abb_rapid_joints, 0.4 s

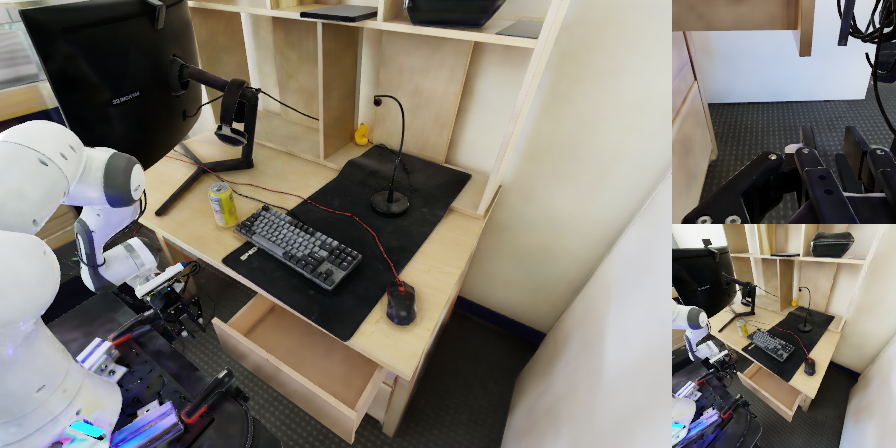R joints 41 87 13 -82 -47 89 0, 280 150 -203, -4 -96 -27, -100 4 -1, 28. Camera 67 -469 631, 64 44 -63, 57 -82 1
MoveAbsJ [41.0,87.2,12.7,-82.2,-47.4,89.2,0.0], vmax, fine, tool0;
g_MoveTo 28.0;

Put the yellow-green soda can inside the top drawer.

MoveAbsJ [40.2,74.2,14.8,-100.4,-55.1,103.5,7.7], vmax, fine, tool0;
